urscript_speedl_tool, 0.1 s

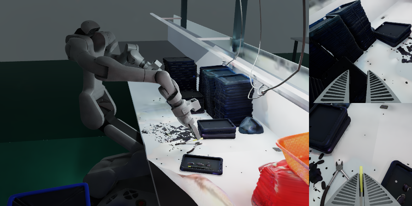R 228 752 1532, 47 86 18, 39 -2 -92, 7. L 125 635 2070, 80 58 -14, -43 40 -81, 41. Camera 841, 0 34 94, 100 0 0

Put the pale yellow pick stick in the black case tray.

speedl(in_tool([-0.007, 0.143, 0.013, -0.37, -0.05, 0.63]), a=5) # right
rq_move(252) # right
speedl(in_tool([0.110, 0.045, 0.093, -0.37, -0.10, 0.38]), a=5) # left
rq_move(166) # left
